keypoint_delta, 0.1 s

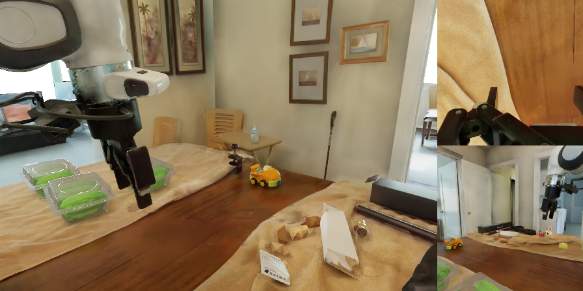R -146 205 427, 9 99 10, -63 -3 78, 86. Camera 435, 0 27 96, 100 2 0

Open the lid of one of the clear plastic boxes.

R502512541487504534480493491
